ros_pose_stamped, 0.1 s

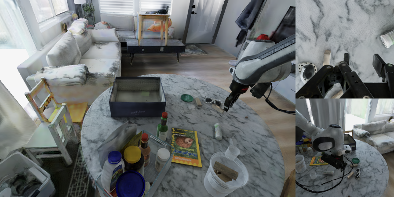R 502 -278 106, 0 -2 -100, 0 100 -2, 45. Camera 371 443 586, 57 -55 -61, -66 -75 5
pose: {position: {x: 0.5018, y: -0.2776, z: 0.1065}, orientation: {x: -0.001, y: 1.000, z: -0.011, w: 0.001}}
gripper: {position: 0.0447}

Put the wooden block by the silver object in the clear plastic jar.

pose: {position: {x: 0.5266, y: -0.3165, z: 0.0881}, orientation: {x: 0.020, y: 1.000, z: 0.004, w: 0.000}}
gripper: {position: 0.0450}
